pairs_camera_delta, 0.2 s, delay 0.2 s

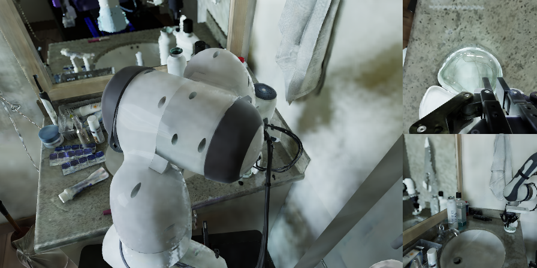R 139 83 1015, -6 57 82, -58 -69 44, 13. Camera 853, 1 -66 -75

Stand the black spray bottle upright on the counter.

position x=+5 y=-24 z=-38 rotation rx=-0.7 ry=+0.3 rz=-0.1 grip=+1
